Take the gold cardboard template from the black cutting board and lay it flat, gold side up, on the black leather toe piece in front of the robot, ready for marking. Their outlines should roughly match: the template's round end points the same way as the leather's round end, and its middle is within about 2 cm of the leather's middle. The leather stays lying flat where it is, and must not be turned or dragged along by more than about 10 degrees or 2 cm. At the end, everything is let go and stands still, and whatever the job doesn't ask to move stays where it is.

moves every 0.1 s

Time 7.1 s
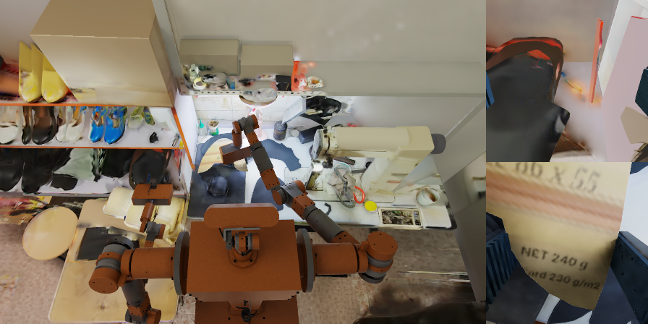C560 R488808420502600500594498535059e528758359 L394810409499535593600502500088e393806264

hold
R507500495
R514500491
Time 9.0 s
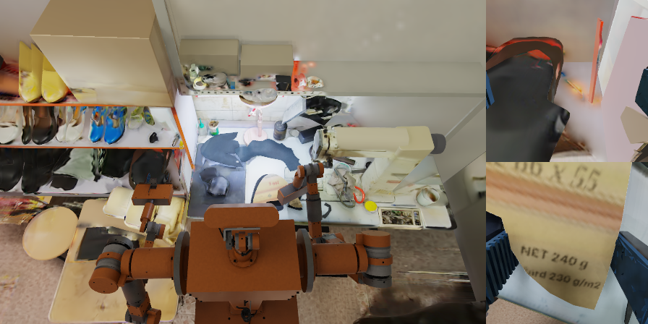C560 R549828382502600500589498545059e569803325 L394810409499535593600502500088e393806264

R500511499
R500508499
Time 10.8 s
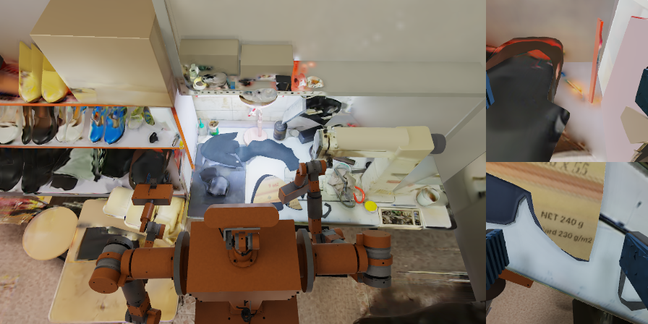C560 R549818378502600499589498545072e568801330 L394810409499535593600502500088e393806264

R489470483
R489476481
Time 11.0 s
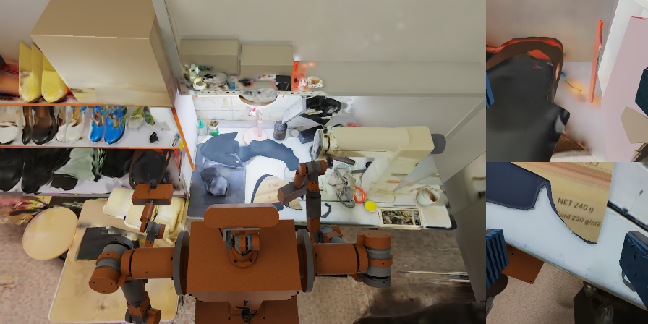C560 R547812374502600499589498545072e566800332 L394810409499535593600502500088e393806264

R491483485
R493487489
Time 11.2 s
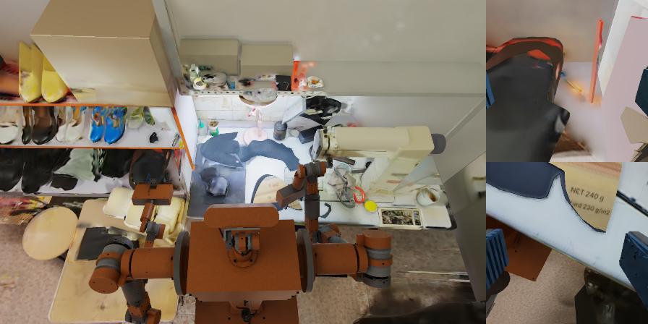C560 R545809371502600499589498545072e564799333 L394810409499535593600502500088e393806264

R497493495
R499498499
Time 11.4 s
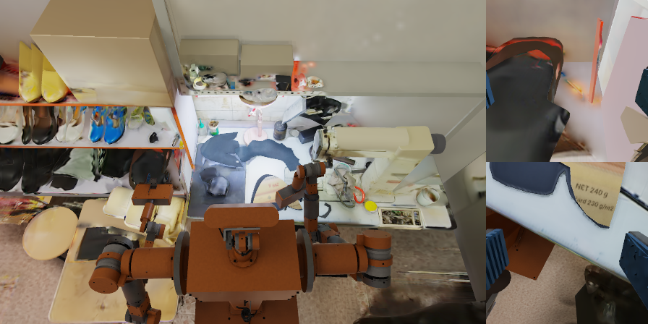C560 R545808370502600499589498545072e563799333 L394810409499535593600502500088e393806264

hold
hold
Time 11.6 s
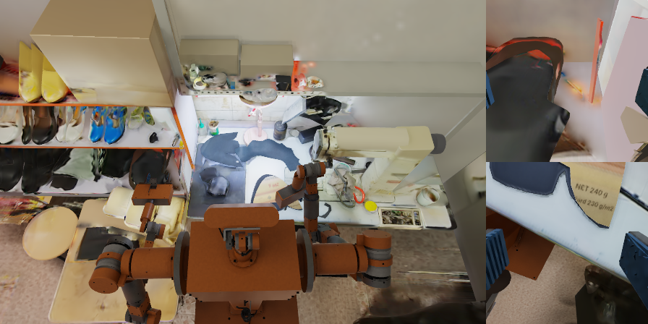C560 R545808370502600499589498545072e563799333 L394810409499535593600502500088e393806264

hold
hold
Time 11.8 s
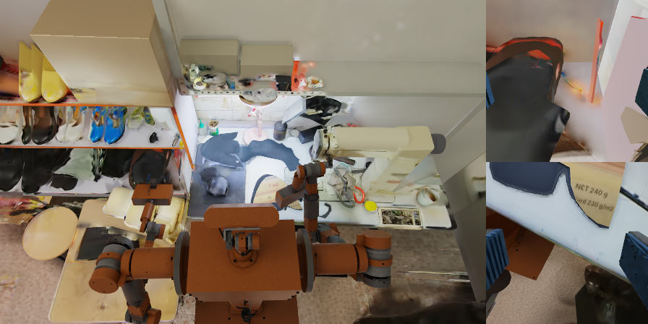C560 R545808370502600499589498545072e563799333 L394810409499535593600502500088e393806264

hold
hold
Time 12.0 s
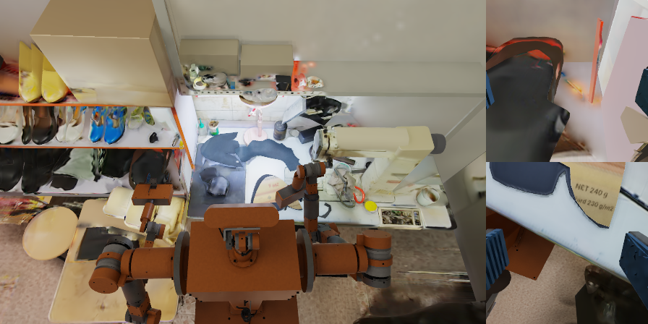C560 R545808370502600499589498545072e563799333 L394810409499535593600502500088e393806264

hold
hold
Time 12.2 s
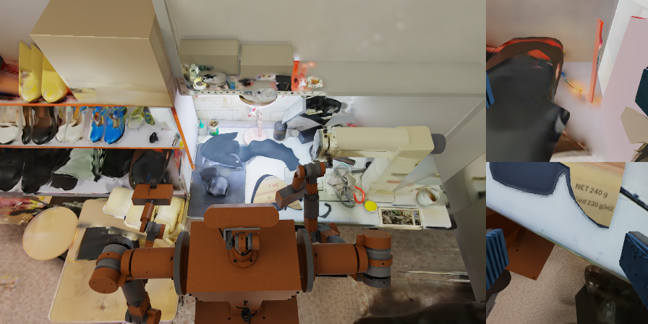C560 R545808370502600499589498545072e563799333 L394810409499535593600502500088e393806264

hold
hold
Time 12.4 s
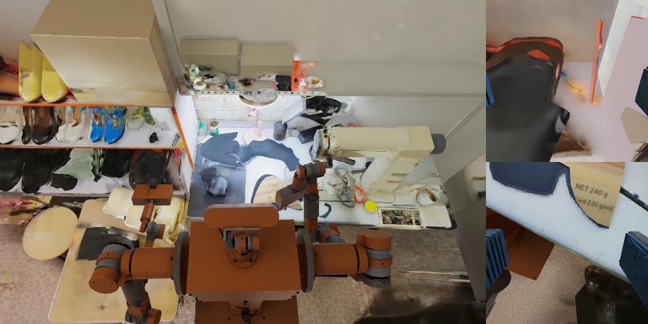C560 R545808370502600499589498545072e563799333 L394810409499535593600502500088e393806264

hold
hold
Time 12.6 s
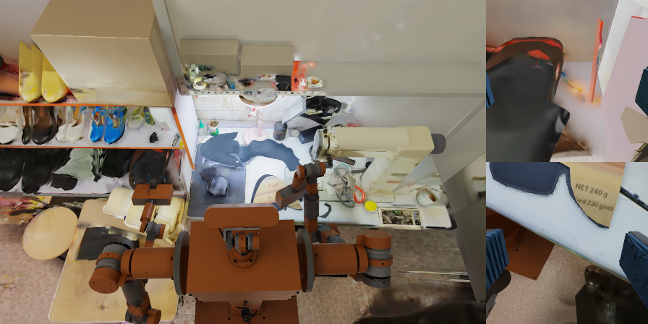C560 R545808370502600499589498545072e563799333 L394810409499535593600502500088e393806264

done
